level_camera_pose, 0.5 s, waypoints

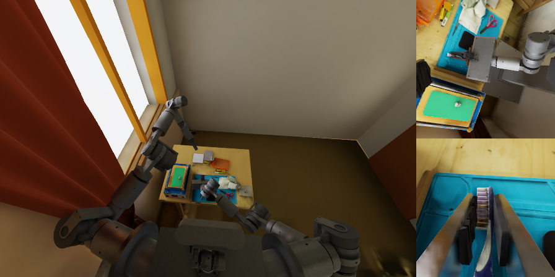R -36 1251 643, -9 69 71, 100 7 6, 13. L -83 859 683, 43 85 -31, 29 -46 -84, 96. Camera 1277, 1 76 65, 100 -1 0
R491813411491569571600507506013 L479715421543585469529454416096

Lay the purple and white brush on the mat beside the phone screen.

R492814411491569572600506506028 L479715421543585468529454416096
